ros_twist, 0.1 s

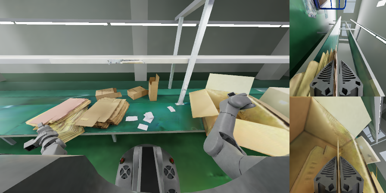R 311 -736 177, 50 -69 -53, -27 -70 66, 11. L 207 822 87, 55 83 -6, -2 9 100, 23. Base. Head 0 30. Camera -236 26 609, 86 0 -51, 0 -100 0

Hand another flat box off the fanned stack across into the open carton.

right_twist: {linear: {x: -0.020, y: 0.000, z: -0.046}, angular: {x: 0.10, y: 0.06, z: -0.05}}
right_gripper: {position: 0.018}
left_twist: {linear: {x: 0.003, y: 0.002, z: 0.003}, angular: {x: 0.00, y: 0.00, z: 0.00}}
left_gripper: {position: 0.019}
cmd_vel: {linear: {x: 0.000, y: 0.000}, angular: {z: 0.00}}
head: {pan: 0.00, tilt: 0.00}
